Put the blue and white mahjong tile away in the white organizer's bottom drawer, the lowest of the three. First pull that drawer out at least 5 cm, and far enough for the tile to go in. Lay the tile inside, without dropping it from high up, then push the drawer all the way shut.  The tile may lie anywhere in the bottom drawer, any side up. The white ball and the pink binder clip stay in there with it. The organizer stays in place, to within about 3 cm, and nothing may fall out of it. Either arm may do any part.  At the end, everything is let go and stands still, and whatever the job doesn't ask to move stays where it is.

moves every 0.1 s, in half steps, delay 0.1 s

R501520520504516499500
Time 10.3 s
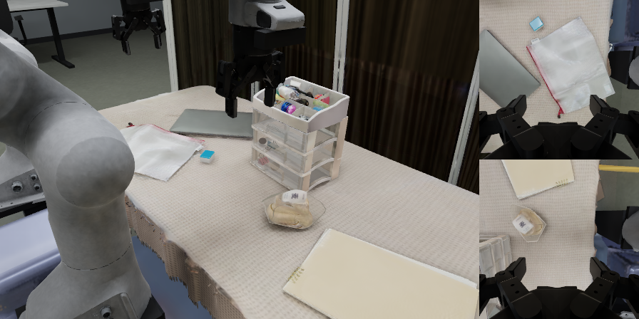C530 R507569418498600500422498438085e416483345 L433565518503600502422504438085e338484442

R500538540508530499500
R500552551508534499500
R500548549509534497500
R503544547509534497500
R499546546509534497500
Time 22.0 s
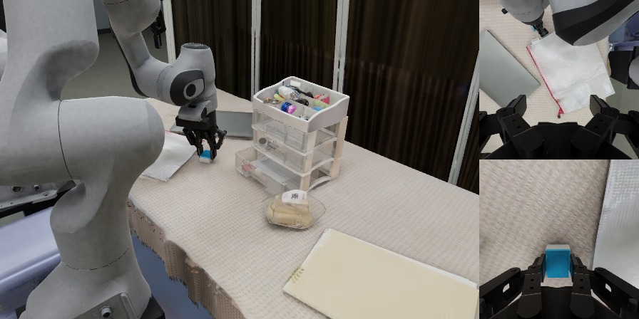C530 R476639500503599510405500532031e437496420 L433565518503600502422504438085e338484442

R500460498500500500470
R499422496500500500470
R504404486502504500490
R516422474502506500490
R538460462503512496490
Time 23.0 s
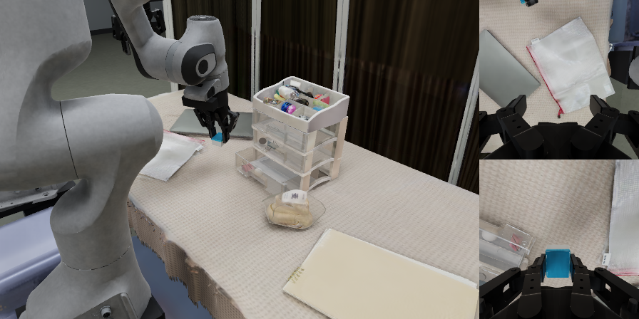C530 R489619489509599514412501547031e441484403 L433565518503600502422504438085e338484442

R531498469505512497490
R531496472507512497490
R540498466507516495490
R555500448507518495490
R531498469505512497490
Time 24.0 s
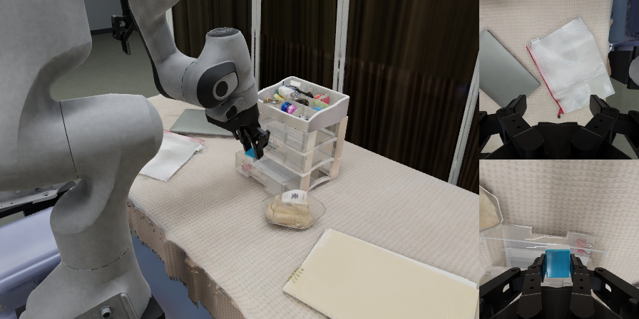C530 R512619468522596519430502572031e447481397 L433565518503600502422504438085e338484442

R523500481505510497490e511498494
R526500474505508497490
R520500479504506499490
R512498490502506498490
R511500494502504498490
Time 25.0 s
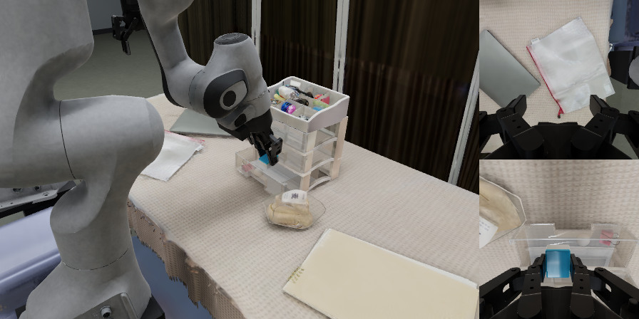C530 R520619461527594520439500580031e450481395 L433565518503600502422504438085e338484442

R502498498
hold
hold
hold
hold
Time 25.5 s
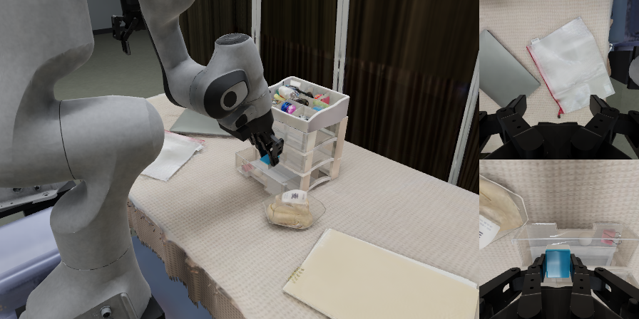C530 R521619460527594521440500580031e451481396 L433565518503600502422504438085e338484442

R507522505
R513542508
R519554511
R514550514
R508534513
R505514507
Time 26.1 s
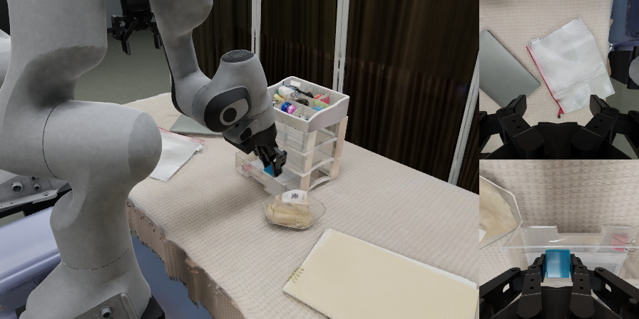C530 R524628462527594520440500580031e458486403 L433565518503600502422504438085e338484442

R505512505
R503516507
R505520505
R507518505
R505514507
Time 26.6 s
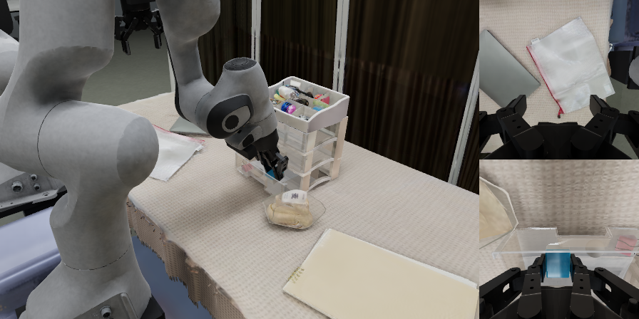C530 R525632463527594521440500580031e462488406 L433565518503600502422504438085e338484442

R503514505
R503514505
R501508504500502500514
R501504504500502500511
R500500502500500500511
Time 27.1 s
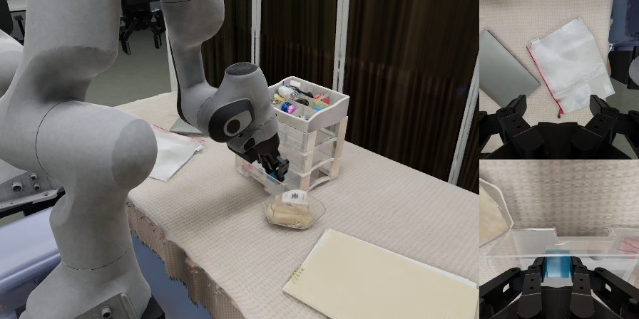C530 R526635463527594520440500580034e464490408 L433565518503600502422504438085e338484442

hold
hold
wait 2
R491470494
R484440487
R469428479
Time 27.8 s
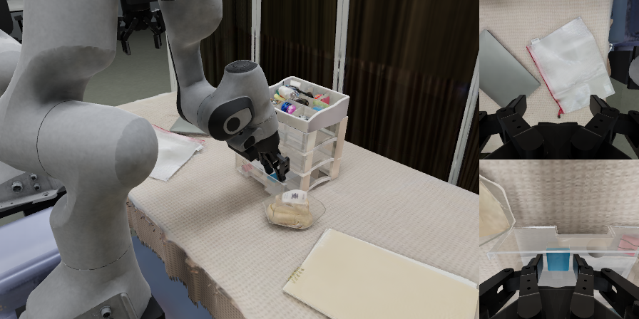C530 R525631463528594521440500580042e461488406 L433565518503600502422504438085e338484442

R464444474
R461472465500502498500
R453486464503502496500
R451504464
R461516467503500496500
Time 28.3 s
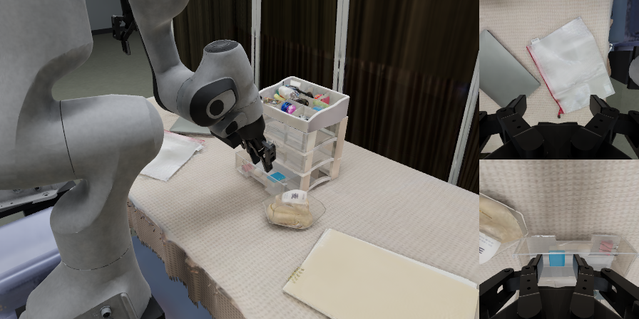C530 R515621456528593522440499580042e450481395 L433565518503600502422504438085e338484442

R484532483
R495546495
R513548506
R516544515e538530553
R524522528
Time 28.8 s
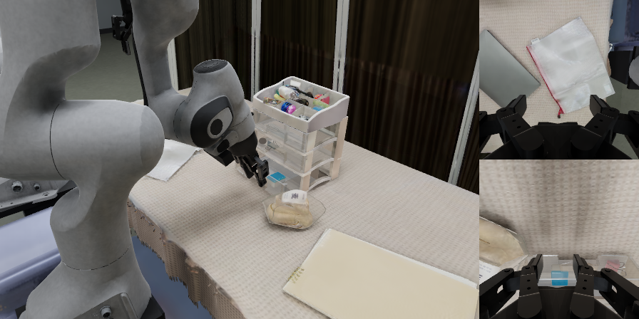C530 R513630453530593522440500580042e454483400 L433565518503600502422504438085e338484442

R531504531
R538498530
R536500526
R530504525
R514504514
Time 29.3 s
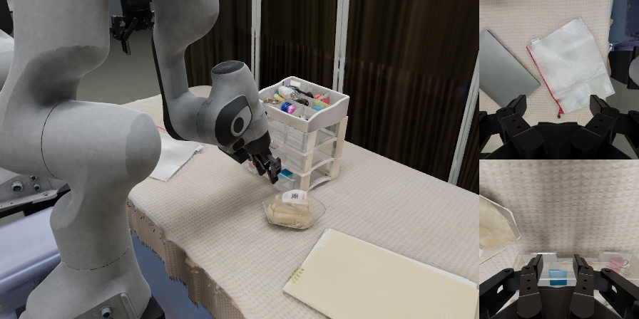C530 R521631460530593523440500580042e460487404 L433565518503600502422504438085e338484442

R511502510
R511500510
R518500513
R516502513
R511504510
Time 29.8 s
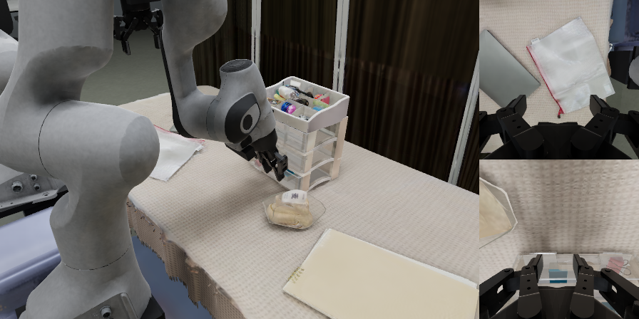C530 R525631463530593523440500580042e463488405 L433565518503600502422504438085e338484442

R509502509
R513502510
R511500510
R505502505e494504509
Re493502509
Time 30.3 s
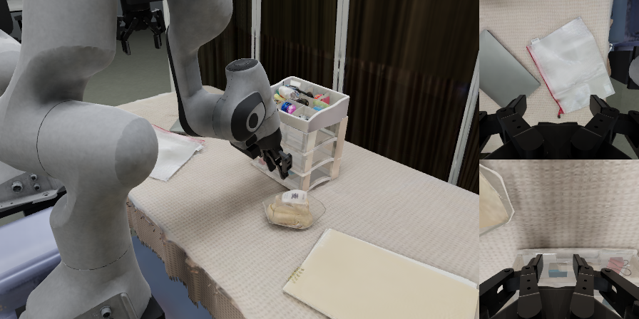C530 R528632465529593523440500580042e464489406 L433565518503600502422504438085e338484442

hold
hold
hold
hold
R497500504
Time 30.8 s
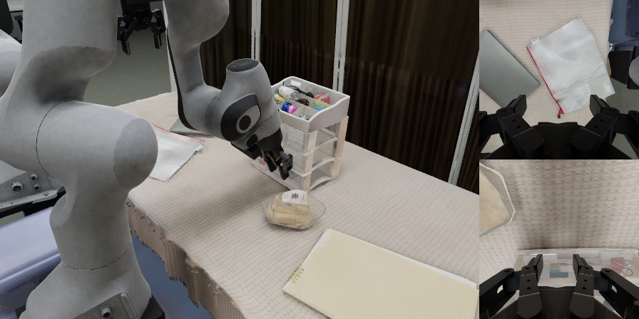C530 R528632465529593522440500580042e464489406 L433565518503600502422504438085e338484442

hold
hold
hold
hold
R485496490
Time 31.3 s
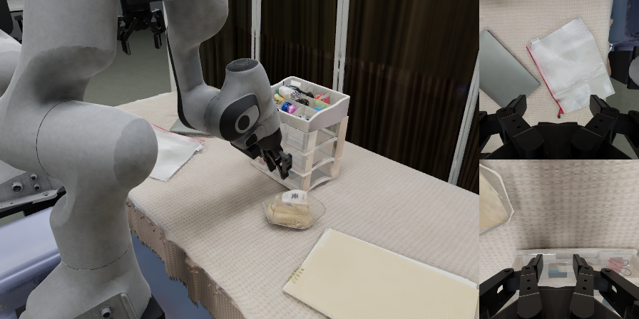C530 R528632465529593523440499580042e463489406 L433565518503600502422504438085e338484442

R471490479
R462470472500500498540
R466454474500500498540
R469442477500500500540
R470442475498500502531
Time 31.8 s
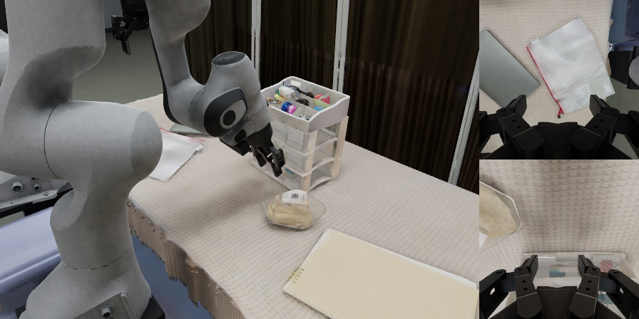C530 R521625460531592523440500580059e456484401 L433565518503600502422504438085e338484442

R481462481500500502521
R488482488500500502512e475490478
R491494493
R501500496
hold
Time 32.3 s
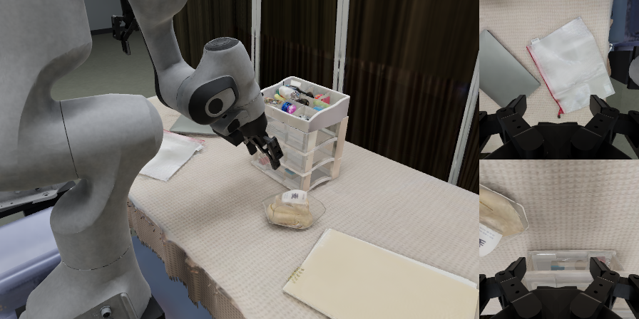C530 R518619458530593523440500580085e448481395 L433565518503600502422504438085e338484442

hold
hold
hold
hold
hold
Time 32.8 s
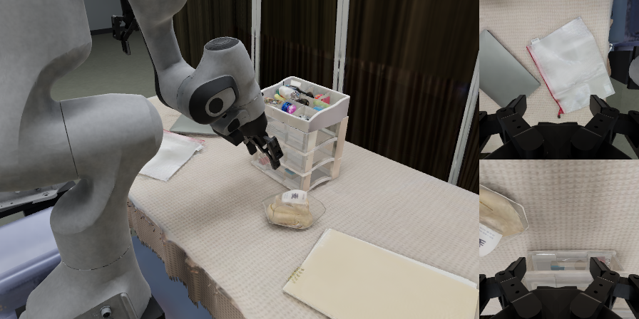C530 R518619458530593523440500580085e448480395 L433565518503600502422504438085e338484442

hold
hold
hold
hold
hold
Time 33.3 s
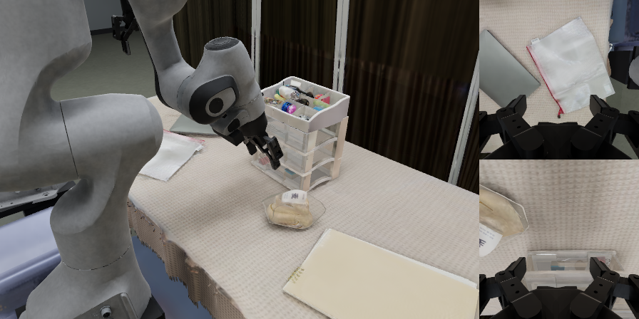C530 R518619458530593523440500580085e448480395 L433565518503600502422504438085e338484442

hold
hold
hold
hold
hold
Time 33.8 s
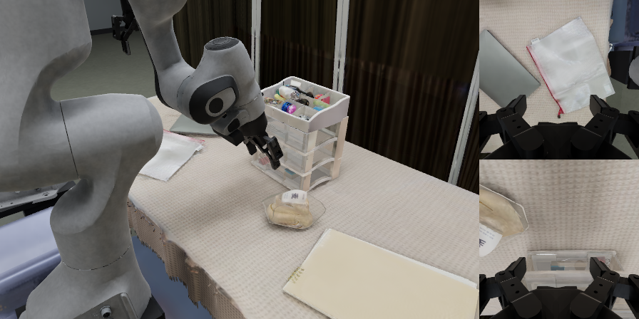C530 R518619458530593523440500580085e448480395 L433565518503600502422504438085e338484442

done
